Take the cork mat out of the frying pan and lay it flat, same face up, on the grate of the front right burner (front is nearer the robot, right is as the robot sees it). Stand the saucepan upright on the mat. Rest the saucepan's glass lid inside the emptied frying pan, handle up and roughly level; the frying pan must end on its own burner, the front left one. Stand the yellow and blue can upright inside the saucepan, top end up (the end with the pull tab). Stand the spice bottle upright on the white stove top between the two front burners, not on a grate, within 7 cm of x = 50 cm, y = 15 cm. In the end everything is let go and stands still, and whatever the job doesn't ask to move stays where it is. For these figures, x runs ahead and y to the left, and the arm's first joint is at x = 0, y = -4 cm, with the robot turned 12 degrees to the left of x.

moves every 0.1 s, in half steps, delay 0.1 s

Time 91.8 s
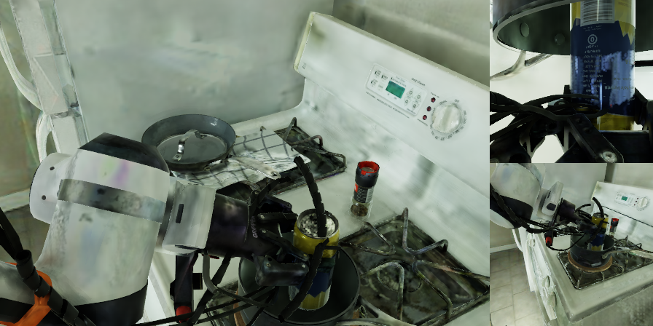C535 R529606353593536507493498600057e406513280

R472528506496492501490
R472522506497492503490
R472518506497494503490
R472518506497494503490
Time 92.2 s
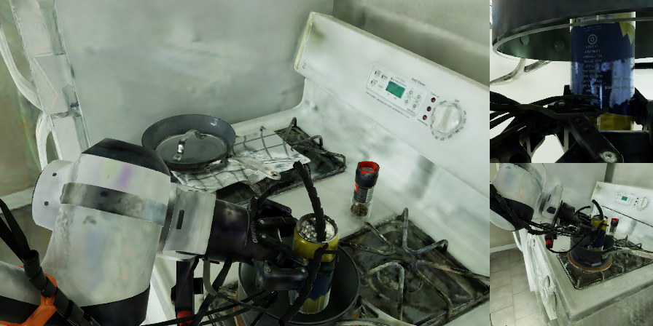C535 R529607353593536507493498600057e407513281

R471518506497494503490
R474514505496494501490
R482508501
R489498497
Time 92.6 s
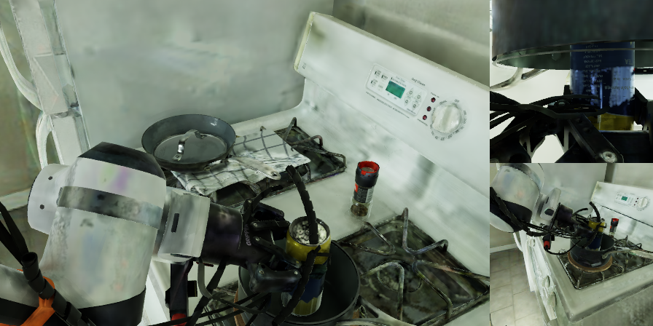C535 R526611354592537509490500600057e407513281

R495494495
R497492497
R499492498
R499496498
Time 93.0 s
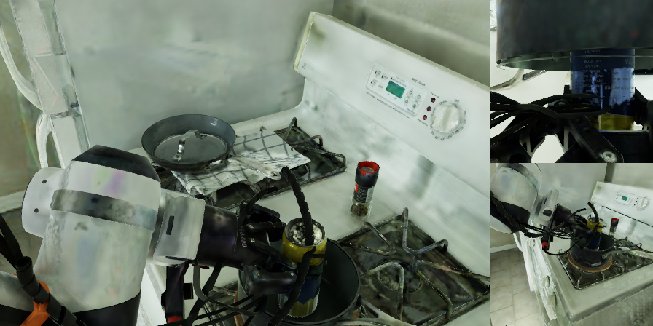C535 R525610354593537510490499599057e406513280

hold
hold
hold
hold
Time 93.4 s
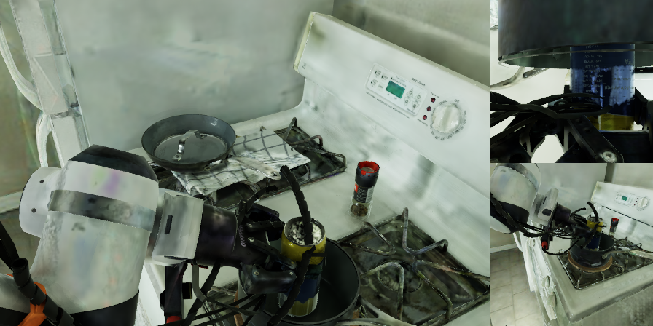C535 R525609353593536510490499599057e406513279

hold
R502502501501500502532
R502502501501500502532
R502502501501500502532
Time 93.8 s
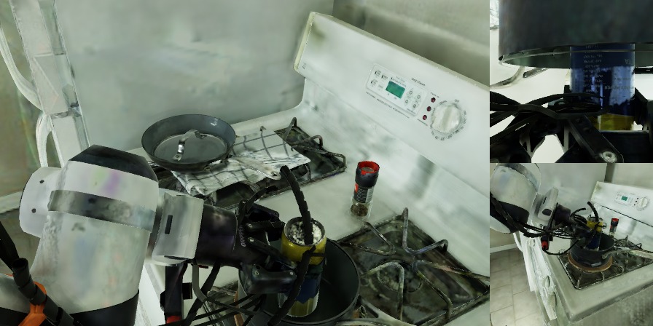C535 R525609353593536510490500599065e406514279

R500504500501500502523
R500508500499500502514
R500510500499500502505
R500510500
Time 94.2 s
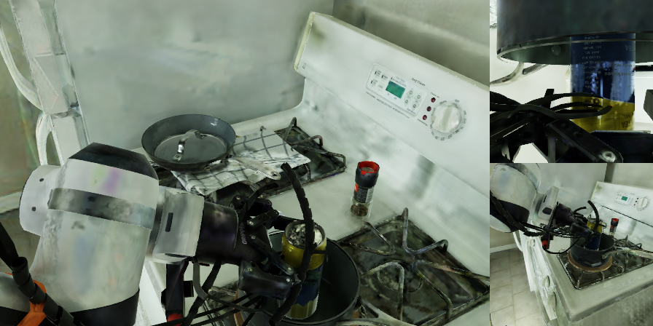C535 R525608354593536510490500599088e406514279

R500510500
R498510501
R498510501
R498510501
R498508501
R498504501
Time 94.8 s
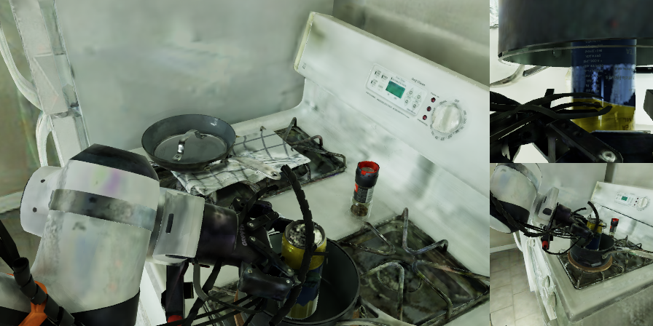C535 R525609353593537510490500599088e406513279

hold
hold
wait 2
R494464500
R485430498
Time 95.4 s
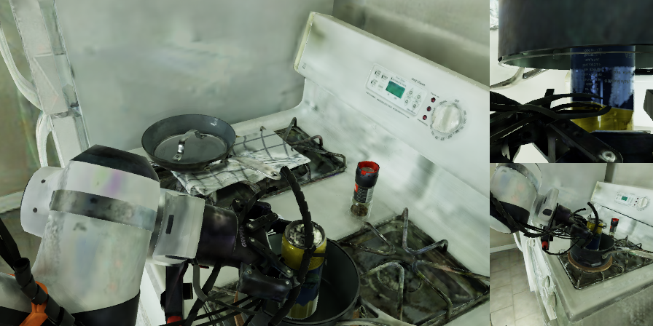C535 R525610353592537509490500599088e405514278

R479396500
R472374497
R486384518500494506500
R501404539498492515500
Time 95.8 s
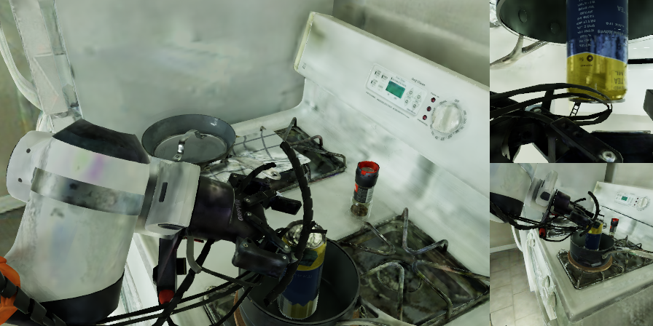C535 R523596355591539509490499600088e401515273

R523434560496490522500
R540460576492490525500
R551480587491488527500
R545496573491492519500
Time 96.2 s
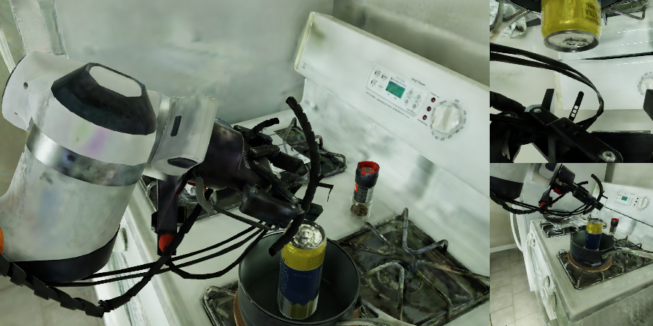C535 R525587363585551513486498599088e401515272

R548506576489490522500
R549512580490490524500
R553510587489488528500
R557518592490490524500
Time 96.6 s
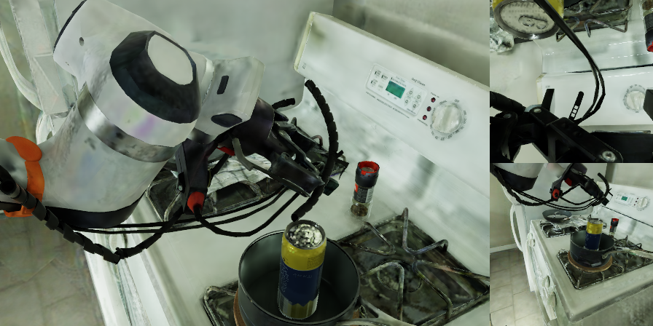C535 R531587373576563515481499598088e408514282

R556530595491492519500
R553540593490492517500
R548554590492494515500
R547560587491494513500
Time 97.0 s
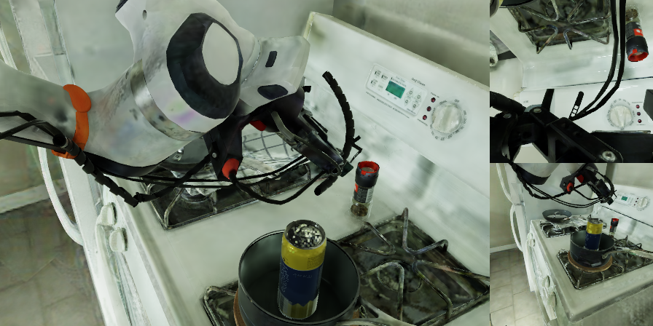C535 R537591385568572517477498597088e415514295

R544564583491494513500
R536550563492496508500
R534550563492496508500
R533554566494496510500
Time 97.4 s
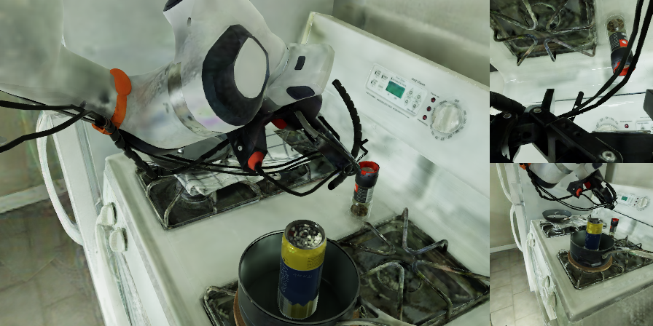C535 R542599395562576517475499597088e420517309

R530558571495496512500
R525550561494496508500
R526548555494496508500
R524544547494496508500
